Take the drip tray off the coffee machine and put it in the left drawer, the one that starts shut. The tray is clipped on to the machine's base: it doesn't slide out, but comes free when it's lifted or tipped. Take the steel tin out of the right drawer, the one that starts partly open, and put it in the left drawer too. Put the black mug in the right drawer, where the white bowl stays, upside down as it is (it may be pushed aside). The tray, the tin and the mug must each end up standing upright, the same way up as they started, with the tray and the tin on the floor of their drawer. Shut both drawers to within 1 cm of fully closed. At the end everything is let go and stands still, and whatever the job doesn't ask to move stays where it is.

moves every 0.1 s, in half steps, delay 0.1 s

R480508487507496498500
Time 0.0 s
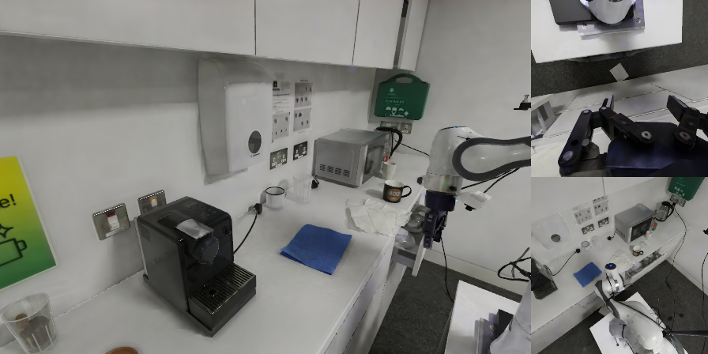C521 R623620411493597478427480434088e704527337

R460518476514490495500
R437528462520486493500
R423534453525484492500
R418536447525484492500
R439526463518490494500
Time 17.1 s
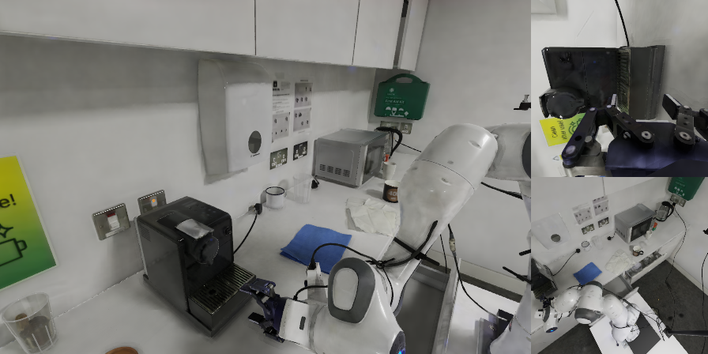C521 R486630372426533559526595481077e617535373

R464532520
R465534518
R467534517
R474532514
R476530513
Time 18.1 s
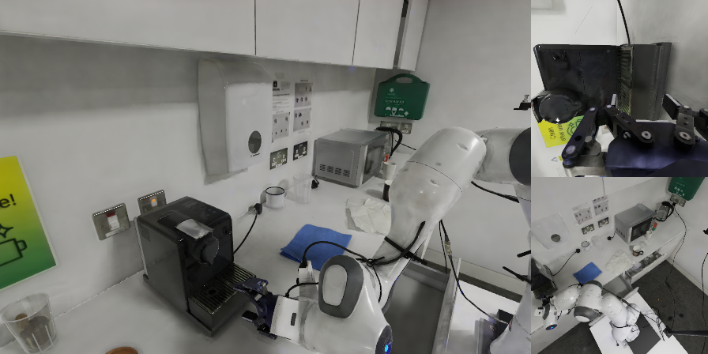C521 R481632375425533558527594481077e615537375

R489520503
R492510498
R497500495
R499494496
R502492499
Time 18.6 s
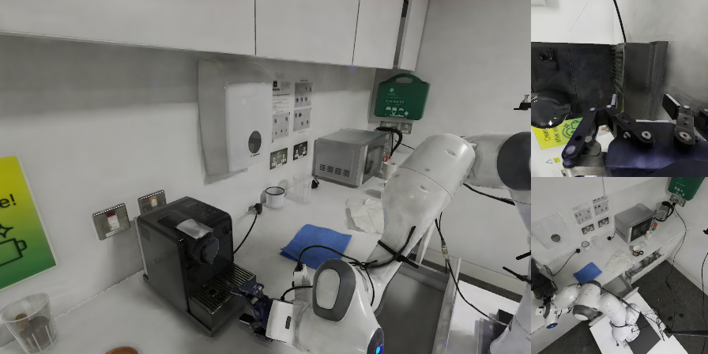C521 R480635376425533557527594481077e612540375

R504494501
R505496503
R505496503
R506496501
R506496501
R506496501
R506496501
R503498505
R500502508
R497506512
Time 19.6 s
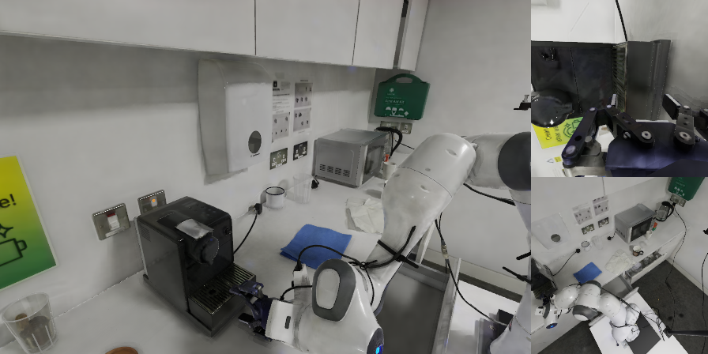C521 R479635376425533558527594481077e612540375

R495510513
R491510512
R485510511
R481508510
R477508509
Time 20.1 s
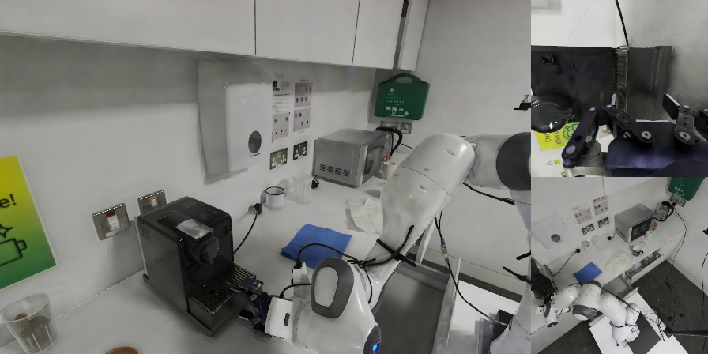C521 R479635378425532558527595482077e612540375

R475508510
R473510510
R476512507
R479516503
R482518500
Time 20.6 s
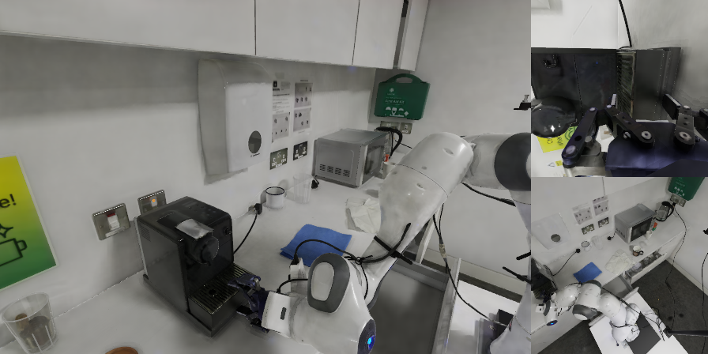C521 R477633380425532558526595482077e612540376

R484518498
R484518498
R484518498
R486516499
R490512500
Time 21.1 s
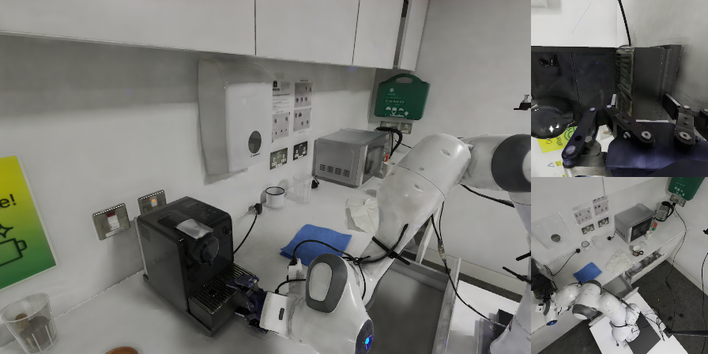C521 R476635380425532558526595481077e611541376

R494506499
hold
R500494502
R500494502
R500494502
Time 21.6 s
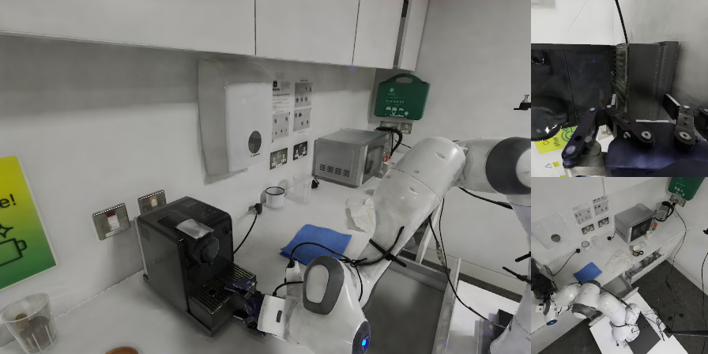C521 R475636380425533557527594481077e610542377

R500494502
R500494502
R501496504
R501496504
R501498504
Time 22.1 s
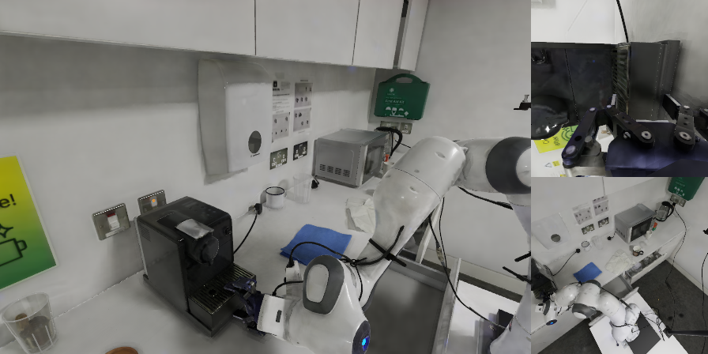C521 R475636380425533557527594481077e610542377

R501498504
R503496503500502502495
R506494499500502502495
R508494500500502502493
R508492502
R508492502500502502495
R507490504
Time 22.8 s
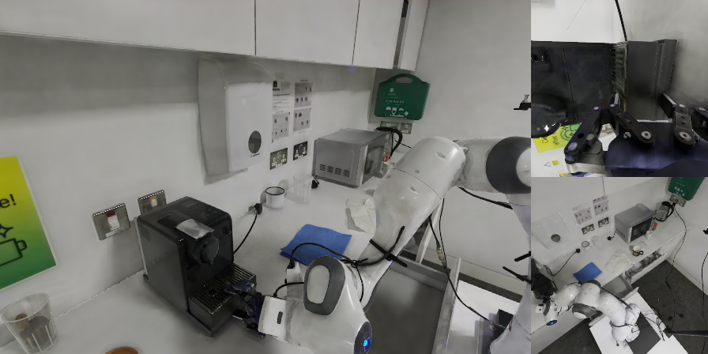C521 R476637379425534557528594481069e610542377

R508490502500502502495
R509492504
R509492504501502502493
R507494506
R507496506501504502460
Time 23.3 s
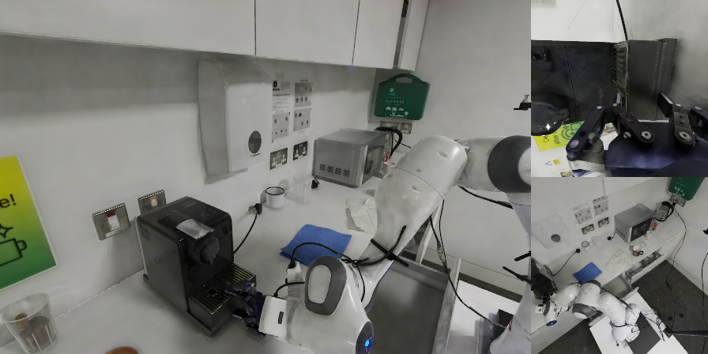C521 R476636378425533557527594481060e611542377

R506498508500504502460
R506498510500504502460
R506498510500504502460
R506498510
R506498510
R506498510
R506498510
R506498510
R509492506498504500490
R511486505497504495490
R514480503494504492490
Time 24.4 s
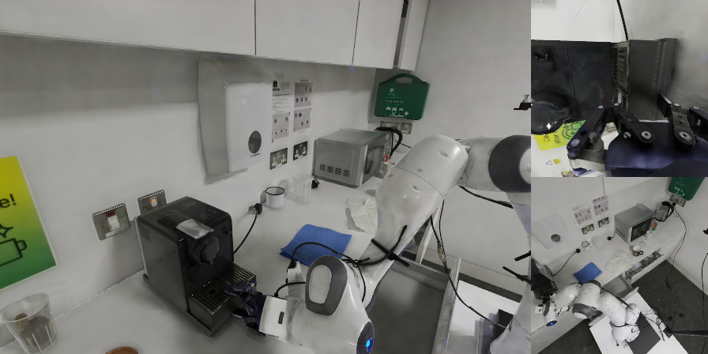C521 R476636378425533557527594481060e611541377

R516474502492504492490
R516468500494502492490
R519460498497502495490
R521454497
R521448497
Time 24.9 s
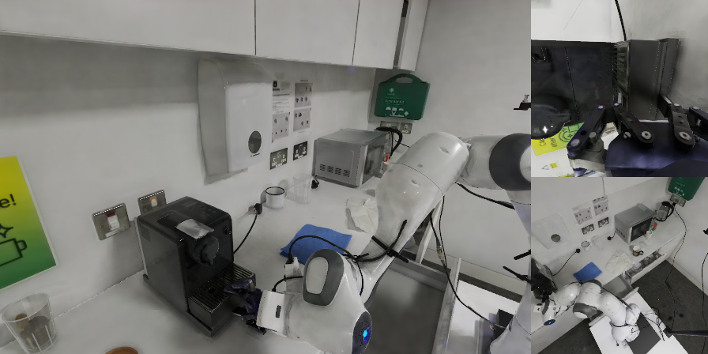C521 R476634378426538556531592477060e612540377

R522452495
R522464493502502500460
R525480492500500498460
R527492492499500498460
R527496492
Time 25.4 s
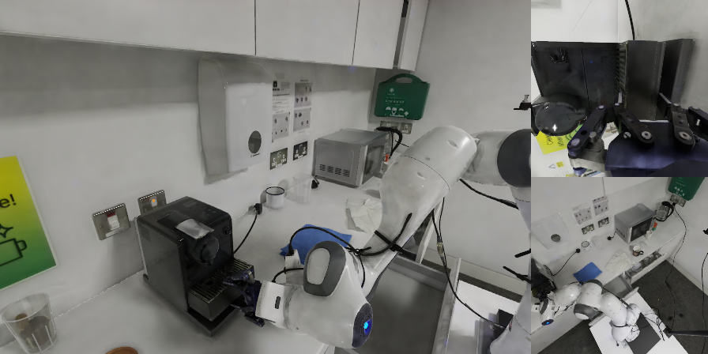C521 R475629379426536556529593478059e614538377

R527498492
R523496491
R516494494
R509496496
R502498499
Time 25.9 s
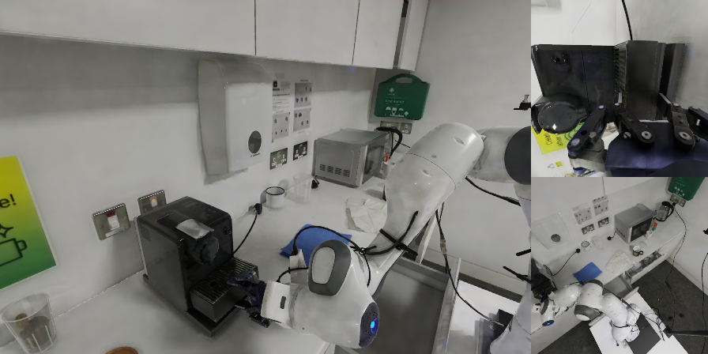C521 R479628378426538556531593478059e616536376

hold
R498504501
R496504501
R496504501
R496504501
R496504501
R496504501
R496504501
R496504501
R517502488500504500490
R540500472500506500490
R565498460500510500490
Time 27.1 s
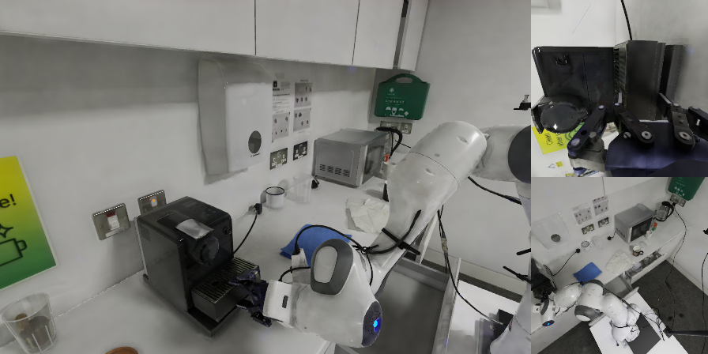C521 R480629377427539556531592476059e617535375

R586488451501512502490
R598478452503514503490
R610472463505518503490
R615470476505524503490
R618470487505526503490
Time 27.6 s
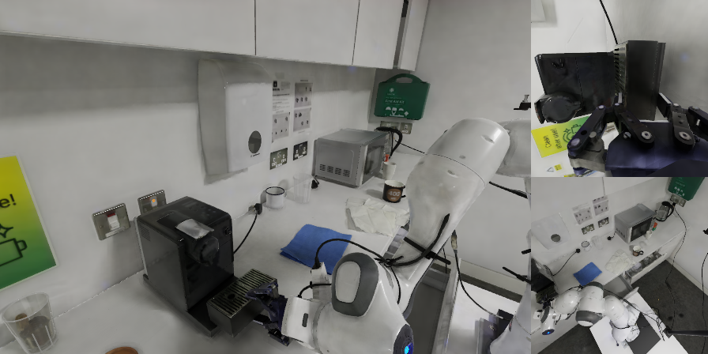C521 R494631369433542561530591471059e621531370

R594472494505520503490
R595474506505524503490
R599478518505528503490
R606480521505532503490
R611480525506536501490
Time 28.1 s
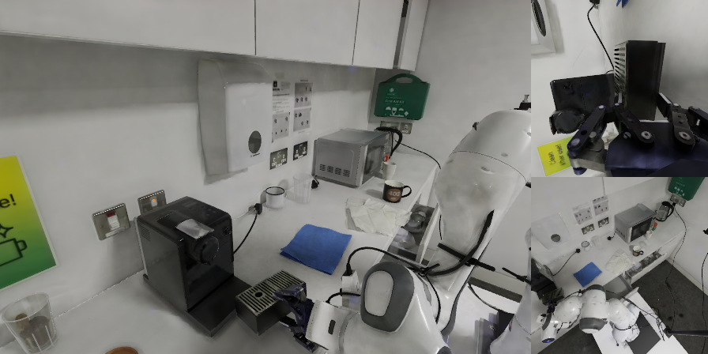C521 R508630369443543570525590466059e627527366

R612478529504538501490
R604478531503536503490
R603478533503536503490
R605478535506536501490
R601480533506534501490
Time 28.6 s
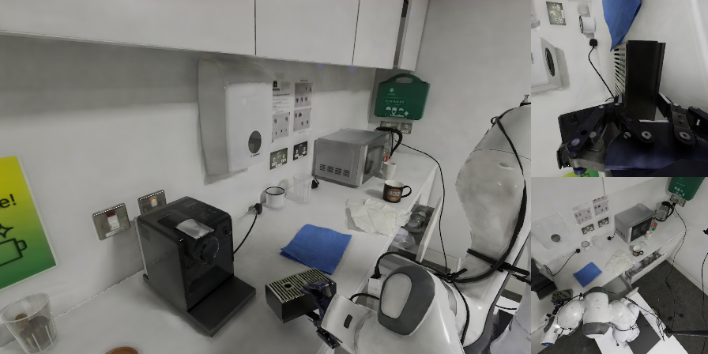C521 R526631375461545581517589458059e632524363

R604480531504534501490
R606480532504536501490
R602478531504534501490
R602478531506534499490
R603478533504534499490
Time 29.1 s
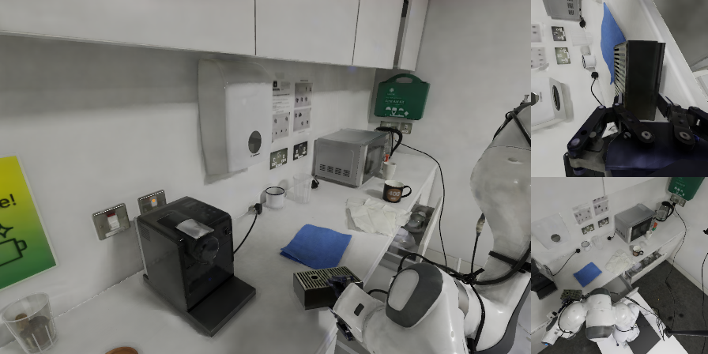C521 R543632381481547586507588453059e637522362

R601480533504534499490
R602480537504536499490
R604480539504536499490
R599480540504534499490
R601480541502536499490
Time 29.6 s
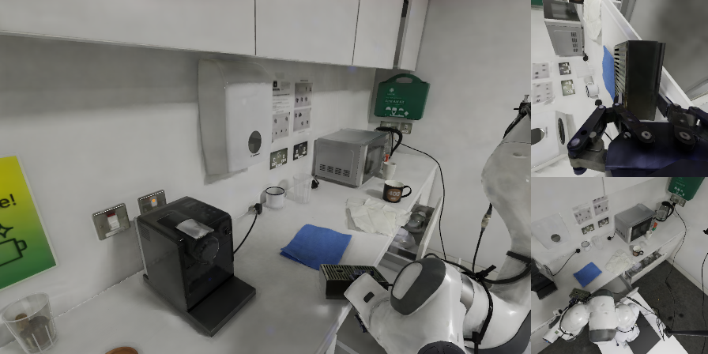C521 R560632386502549587496587451059e641520361

R605480542502536499490
R602480539503536497490
R604480539503536497490
R606480540503536497490
R602482537503534497490
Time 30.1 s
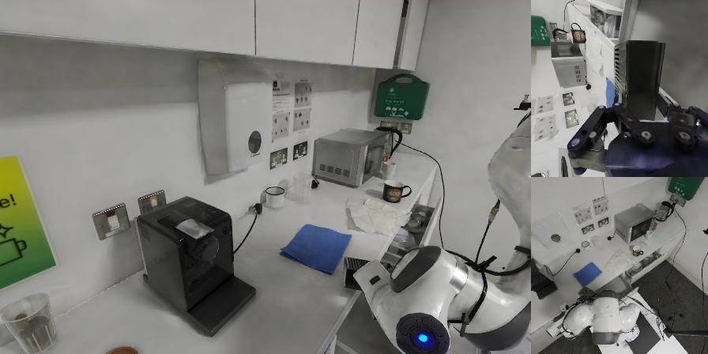C521 R578633393525551582484586451059e646518360

R604484539503534497490
R606488538503536497490
R604490537503534497490
R598506536503532497490
R592520537501530496490
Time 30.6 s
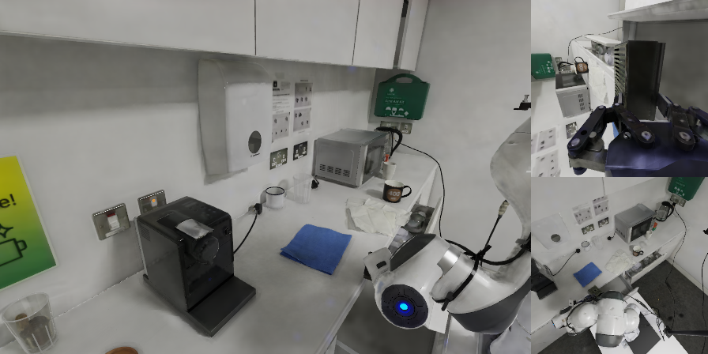C521 R593634398541552575474585454059e650517360

R587532533501528496490
R569552529501522496490
R554570525501516496490
R540582520499512496490
R526592519501506494490
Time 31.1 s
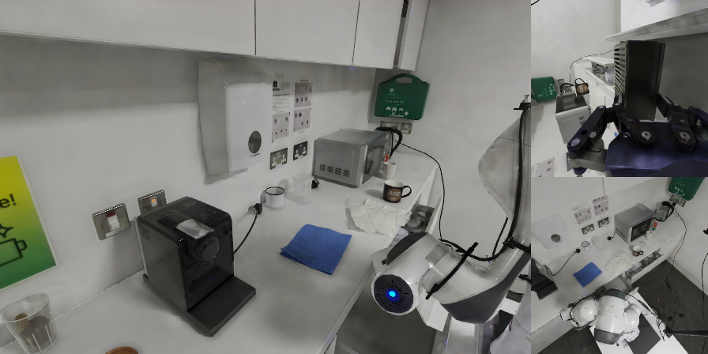C521 R605643404552553567467585459059e648517363

R513596522501500494490
R507596522503498495490
R503596521503496495490
R499598520503496495490
R495594521503496495490
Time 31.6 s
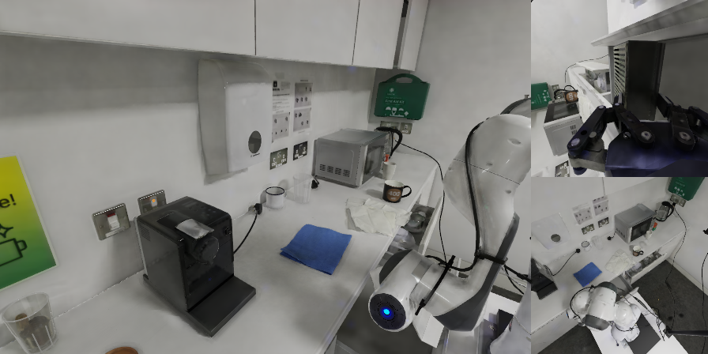C521 R609662406554554565465584459059e634524372

R495596521503496495490
R493594519503496495490
R494586517503496495490
R492566515503496495490
R491554512503494495490
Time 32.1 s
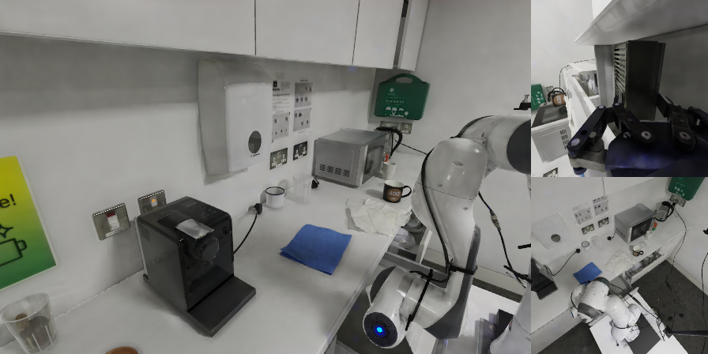C521 R610676408555554564465584459059e622532379

R489542510503494495490
R492536508503494497490
R492530508505494497490
R494526509505492497490
R494524509505492497490
